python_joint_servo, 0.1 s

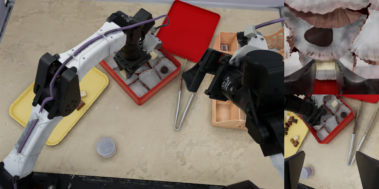R joints 18 57 60 -35 -5 28, 282 -177 263, 76 34 -56, 8 -90 -43, 87. L joints -34 149 136 -70 1 11, 411 35 22, 8 -7 -99, -71 -70 0, 33. Camera -3 -43 808, 38 2 -92, 7 -100 1
right.servo_j([0.316, 1.000, 1.044, -0.616, -0.085, 0.493])
right.gripper.move(0.087)
left.servo_j([-0.599, 2.594, 2.377, -1.229, 0.015, 0.200])
left.gripper.move(0.033)

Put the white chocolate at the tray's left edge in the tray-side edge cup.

left.servo_j([-0.599, 2.594, 2.377, -1.230, 0.014, 0.200])
left.gripper.move(0.045)
